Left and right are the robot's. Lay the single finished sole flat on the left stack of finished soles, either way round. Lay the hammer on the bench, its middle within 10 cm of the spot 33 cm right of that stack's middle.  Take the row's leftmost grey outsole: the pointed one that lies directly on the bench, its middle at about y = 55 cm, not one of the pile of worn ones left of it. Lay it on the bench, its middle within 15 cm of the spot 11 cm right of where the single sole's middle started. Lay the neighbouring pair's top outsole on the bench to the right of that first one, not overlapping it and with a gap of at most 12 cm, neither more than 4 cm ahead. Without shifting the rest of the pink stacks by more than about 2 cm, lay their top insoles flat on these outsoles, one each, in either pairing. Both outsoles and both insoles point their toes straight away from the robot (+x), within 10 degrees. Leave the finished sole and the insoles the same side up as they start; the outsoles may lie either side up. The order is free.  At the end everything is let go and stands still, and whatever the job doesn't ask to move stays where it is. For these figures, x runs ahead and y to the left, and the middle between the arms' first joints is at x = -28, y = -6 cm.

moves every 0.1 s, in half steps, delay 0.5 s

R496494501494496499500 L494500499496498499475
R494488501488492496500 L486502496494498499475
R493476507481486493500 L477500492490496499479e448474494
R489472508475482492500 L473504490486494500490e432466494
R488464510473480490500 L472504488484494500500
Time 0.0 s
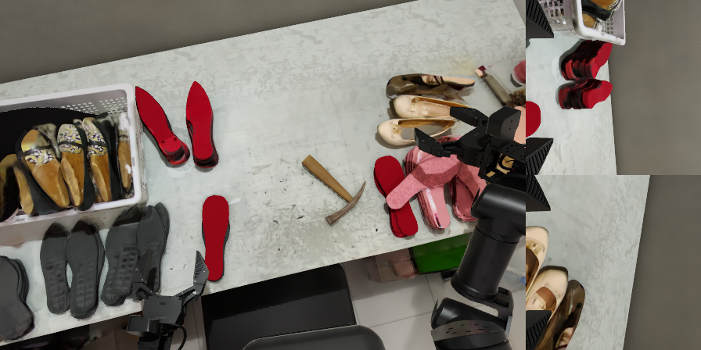C577 R604701331459559570587501550108e604686211 L447702255503526597600499497108e451652116

R486464510471478490500 L464504486482492497500
R488464510471480490500 L457502488480490499500e448460498
R490464511471480490500 L455500487480490501500e437458503
R491466509471478490500 L462502486478494501500
R493464509473480490500 L455502487478492499500
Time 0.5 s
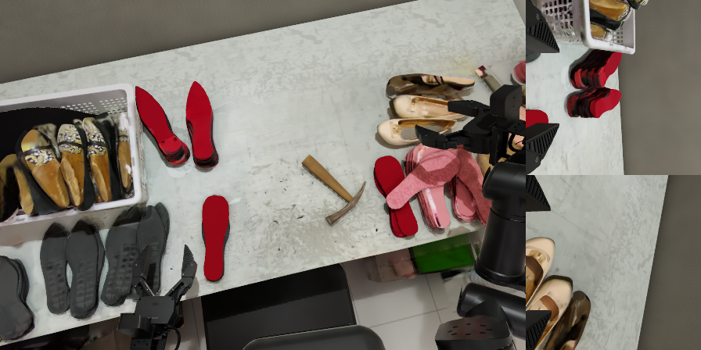C577 R601698331455571554581507559108e615677221 L441703253500534594600498501083e443647115

R493466505473478490500 L455500489480492499500
R494470501475476492500e497408558 L453500489482492501500e458476508
R500478490479474495460e500426538 L453500489482494501500e452476513
R506482477482472499460 L456506485480496501500
R508506461493474507460 L453504487480494501500
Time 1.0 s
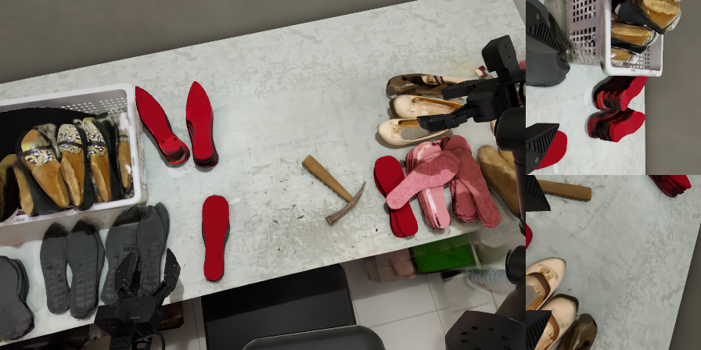C577 R597690332452585523569520570108e626654240 L431705250493552585599496511083e434639115

R514524449502478510461 L453504491480494501500
R513536441507486509477e553484431 L451504493482498501500
R501542441509492507488e553474427 L449506490482498501500e443480528
R493544442508498503495 L447508488479496503500e443476530
R482548445506500499500 L452512485478498501500
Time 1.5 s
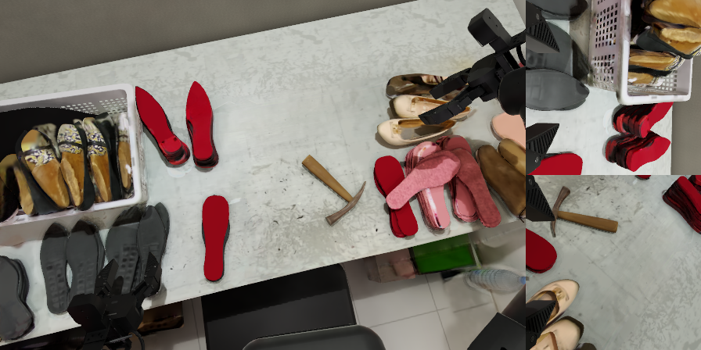C577 R594686327451587492547533582074e628637248 L419708245489569571598496520083e424634118

R474548447507504497500 L451514487480500499500
R469546453507506495500 L449514486480500501500
R467544453505508493500 L449516486480502501500
R462544454505510491500 L451516487480504499500
R462544456506512489500 L454518485480504497500
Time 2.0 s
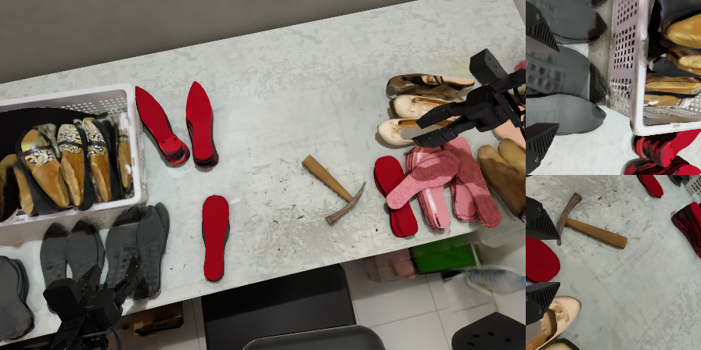C577 R592696314446584497540529587052e638631233 L408710242489582556597498523083e411631124

R456544457505512491500 L455518487480504497500
R453540461505512491500 L458520486478504497500
R451538462505512491500 L458522486480504497500
R449536464505512493500 L456522485480506497500
R445538463505512493500 L456522485480506497500
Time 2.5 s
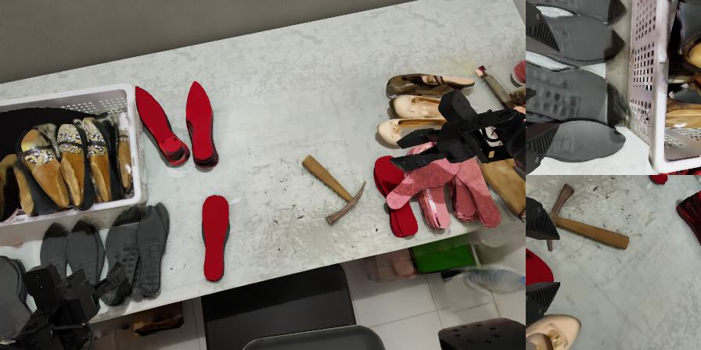C577 R583705306450586509549520585052e642618226 L398714238491590542598500520083e401628133

R465522477503506496500 L473510494488502500500
R467518477502506498500 L477510492490502500500
R472522484505510495500 L475514490488504498500
R462526472503506496500 L475512492488502498500
R476514484 L485508494492500499500
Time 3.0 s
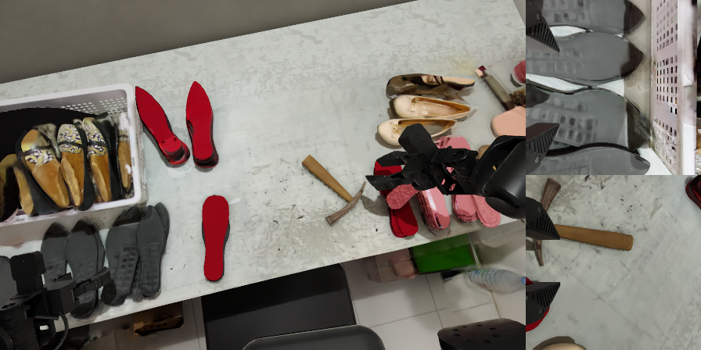C577 R571716297462590522563508577052e642619225 L387720234497597524599500515083e391625145

R480510485500504500500 L488506496494500499500
R485512490500506498500 L491506495494502499500
R480514485500504498500 L490504497494502499500
R483510491 L490504497
R485508492500502500500 L492504499496500497500
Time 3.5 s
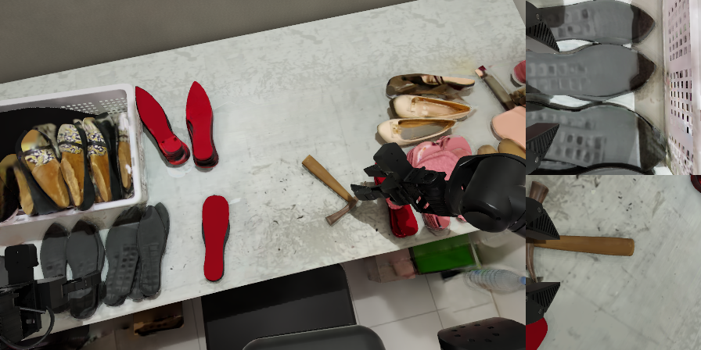C577 R564721293466590526567504574052e642627226 L382722233497599515599501513083e387624152

R489506494502502498500 L492504497
R487506492502502498500 L492504497496502499500
R485508490 L493504495
R491506493 L496502499
R497502495
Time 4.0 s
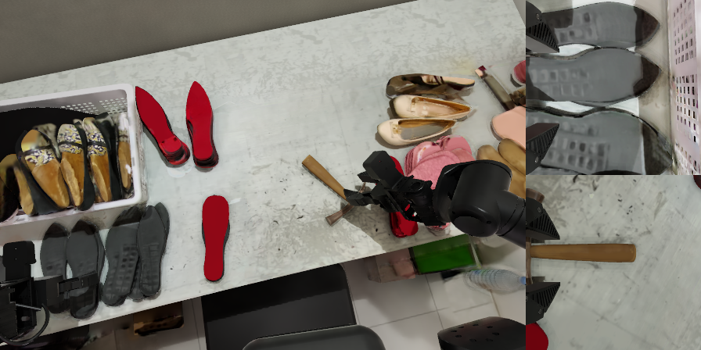C577 R561723291469591529570501571052e641632227 L380723232499599511599500512083e386624154

hold
hold
hold
R499520494 L496520489
R498540490 L491540480
